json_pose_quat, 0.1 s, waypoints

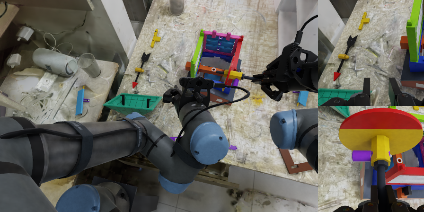R 458 -137 308, 29 57 -77, 96 -11 27, 10. L 405 92 273, 70 36 -61, 23 -93 -29, 22. Camera 91 7 885, 36 21 -91, 23 -96 -13
{"right": {"position": [0.458, -0.137, 0.308], "rotation": [0.110, -0.673, -0.657, -0.321], "gripper": 0.010}, "left": {"position": [0.405, 0.092, 0.273], "rotation": [0.181, -0.897, -0.048, -0.400], "gripper": 0.022}}

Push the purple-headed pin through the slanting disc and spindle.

{"right": {"position": [0.461, -0.130, 0.310], "rotation": [0.086, -0.651, -0.687, -0.311], "gripper": 0.000}, "left": {"position": [0.405, 0.113, 0.268], "rotation": [0.186, -0.898, -0.081, -0.391]}}
